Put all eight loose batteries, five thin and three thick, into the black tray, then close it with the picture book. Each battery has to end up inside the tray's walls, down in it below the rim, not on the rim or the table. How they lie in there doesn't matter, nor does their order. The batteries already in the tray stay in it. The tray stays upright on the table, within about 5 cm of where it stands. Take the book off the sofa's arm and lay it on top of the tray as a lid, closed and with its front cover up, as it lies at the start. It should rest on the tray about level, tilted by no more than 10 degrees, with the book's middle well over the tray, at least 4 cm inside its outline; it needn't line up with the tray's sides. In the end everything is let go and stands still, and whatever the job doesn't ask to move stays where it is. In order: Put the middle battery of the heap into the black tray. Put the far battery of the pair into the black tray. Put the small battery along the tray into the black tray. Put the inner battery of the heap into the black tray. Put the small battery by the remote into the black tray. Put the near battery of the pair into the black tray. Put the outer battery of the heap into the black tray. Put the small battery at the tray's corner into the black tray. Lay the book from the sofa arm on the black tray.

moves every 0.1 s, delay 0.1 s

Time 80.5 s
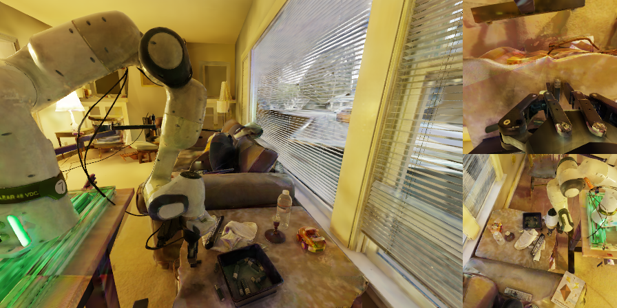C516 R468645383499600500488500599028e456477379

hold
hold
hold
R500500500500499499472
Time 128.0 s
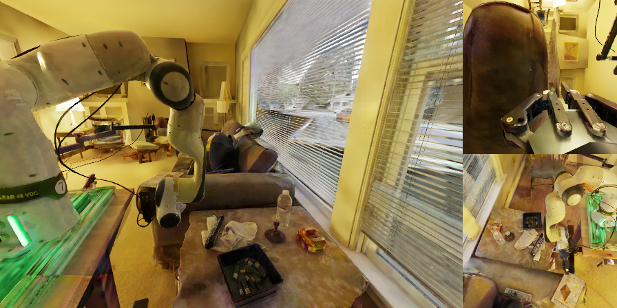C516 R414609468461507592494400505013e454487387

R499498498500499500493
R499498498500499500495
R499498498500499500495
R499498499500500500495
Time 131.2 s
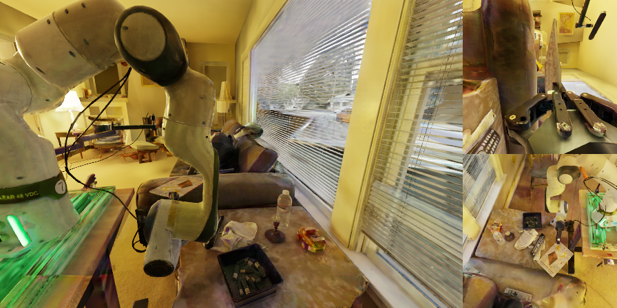C516 R445598420485502599499400502005e462477356

R520510473502508502495
R521512471502509501495
R525513467502510501495
R520513474502507500495
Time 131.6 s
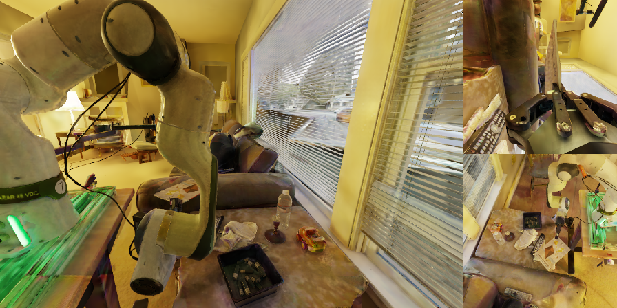C516 R452598411495502600500400502005e463478350

R522514473502508500495
R523514471502508500495
R526515467502510500495
R521514474502508501495
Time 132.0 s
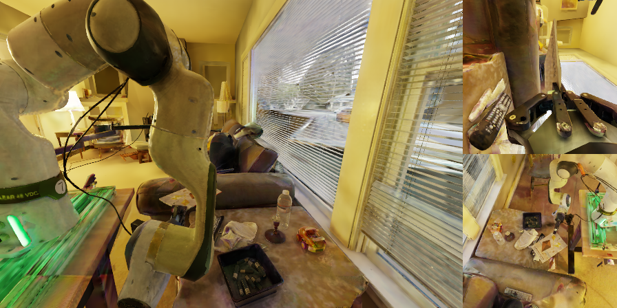C516 R458600401504502600500400502005e463480344

R523515472502508501495
R525515471502509501495
R529516467502510501495
R524515474502508502495
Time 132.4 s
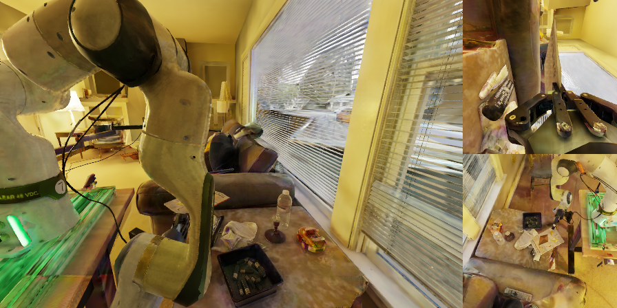C516 R464601392513502599499400502005e463481337

R525516472502509502495
R527517470502510502495
R531518466502512502495
R525516474503509502495
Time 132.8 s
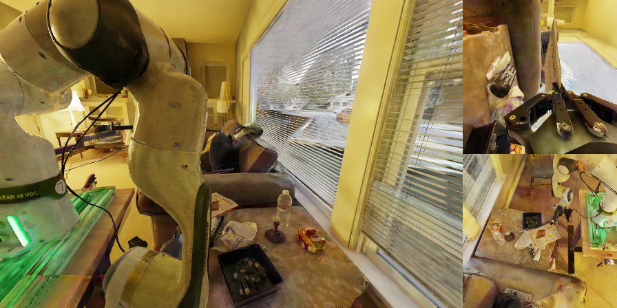C516 R471602383522502598498400502005e462483332

R525516472503509502495
R527517470503510502495
R530518465502511502495
R524516473502509502495
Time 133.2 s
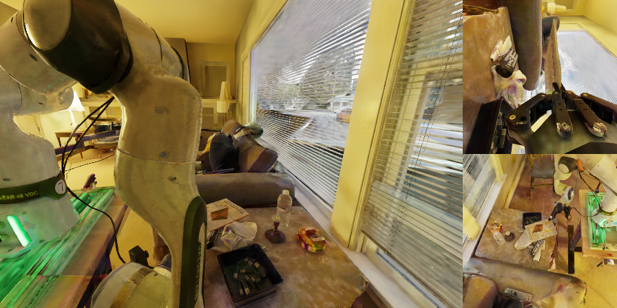C516 R478604373532501595498400502005e461485326

R524516471502509502495
R526516470503510502495
R530517466503511502495
R524516473503508502495
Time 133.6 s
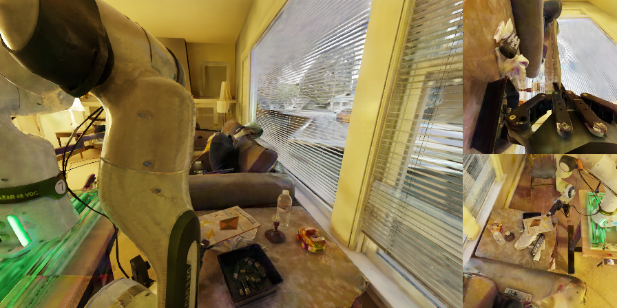C516 R484605364541502591499400502005e460487321

R524520472503509502495
R525525471503511502495
R528528468503513501495
R525536469503511501495
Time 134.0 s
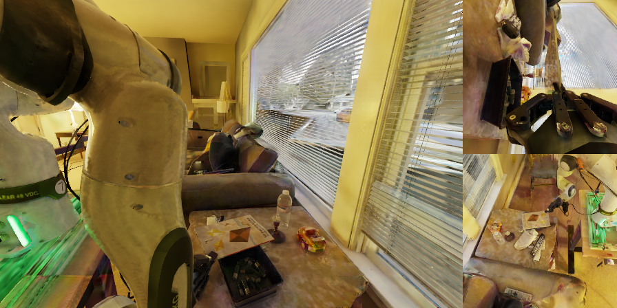C516 R491608355550502587500400503005e458489317

R523541472503509501495
R516535483503506501495
R513538491504503501495
R511538496504501501495
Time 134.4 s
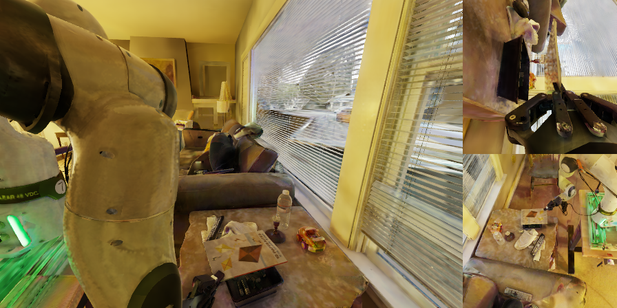C516 R496615346557503582500400503005e457496313

R511537498504501500495
R509536500504501500495
R507533501504501500495
R506530502504501501495
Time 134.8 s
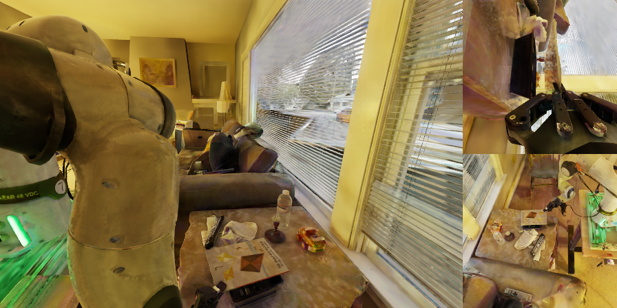C516 R497622344557503582500400503005e456503312

R506526502504501501495
R506521502503501501495
R506519502503501500495e492523492
R505519503503502501495e491522492
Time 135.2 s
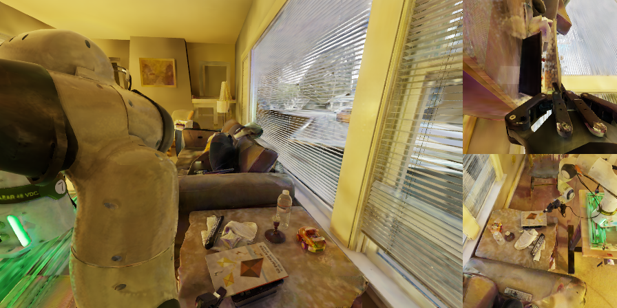C516 R498626344557502582500400503005e455508312

R504521503503502501495
R502523503
R502521504
R502519504
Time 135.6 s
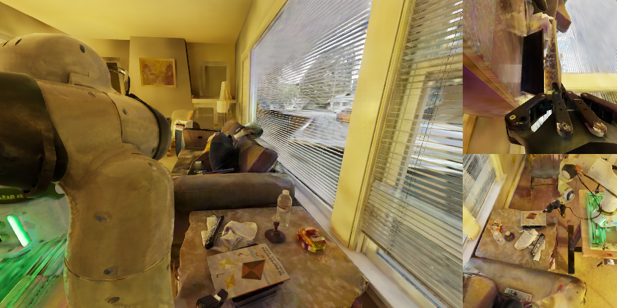C516 R498628344559501581499400501005e454510311

R502517505
R502515505
R502514505
R502514505
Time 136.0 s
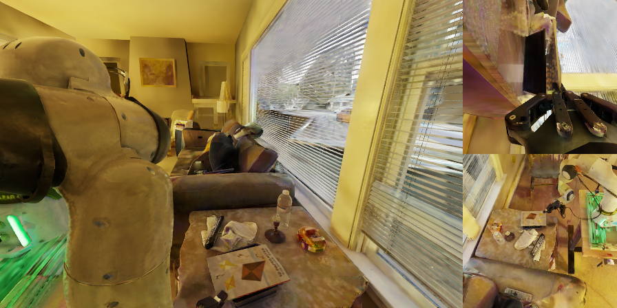C516 R498629344559500581499400501005e454512310

R501513504
R500509503
R499507501
R499505500
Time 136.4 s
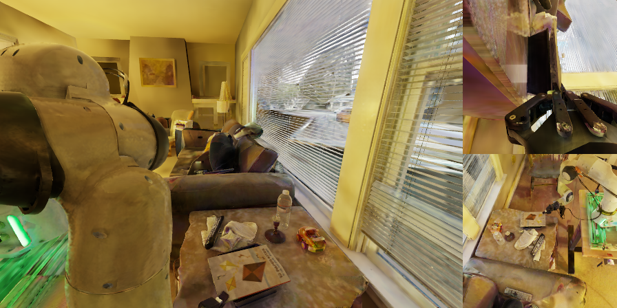C516 R499631345559499581500400499005e453514310

R499503500
hold
hold
hold
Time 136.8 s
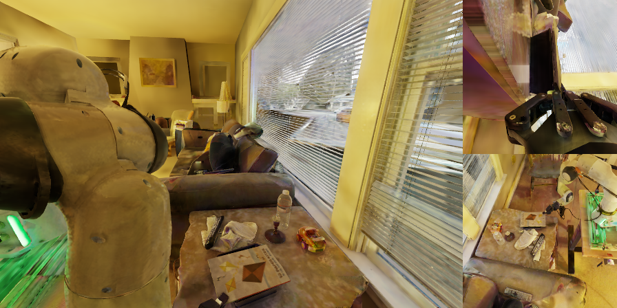C516 R499632345558500581500400500005e453516310

hold
R499499500500499500519
R499499500500499500519
R499499500500499500517
R501498500500500500508
